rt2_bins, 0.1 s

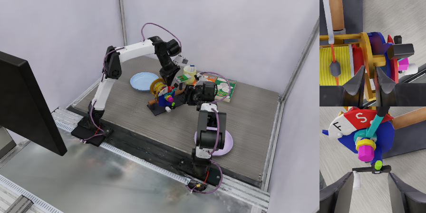R 264 -92 186, 45 85 -26, 74 -52 -43, 42. L 333 13 191, 18 -34 -92, -50 -84 21, 8. Camera -623 -412 1006, 65 33 -69, 45 -89 0

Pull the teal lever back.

0 135 129 129 134 135 127 136 128 128 128 128 128 128 255
